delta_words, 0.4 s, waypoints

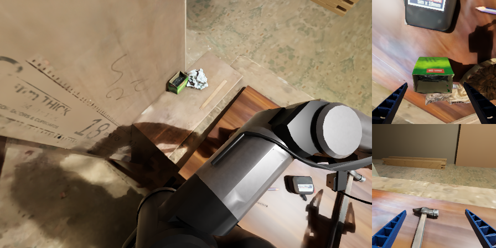R 667 558 -105, 40 30 87, 91 0 -42, 101. L 430 603 78, -6 100 7, -98 -4 -18, 100. Camera 726, 0 96 29, 100 0 0

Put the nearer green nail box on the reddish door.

R open 1 L left 13 up 66 away 4 tipaway 1 open 1
